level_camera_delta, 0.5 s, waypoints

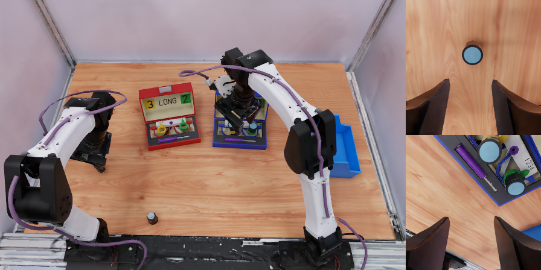R 109 805 538, -13 99 5, 69 6 72, 55. L -331 839 445, -43 90 1, 2 0 100, 50. Camera 942, -2 85 53, 100 2 0

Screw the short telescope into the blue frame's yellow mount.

R477528535510406523501 L500500500500500500501
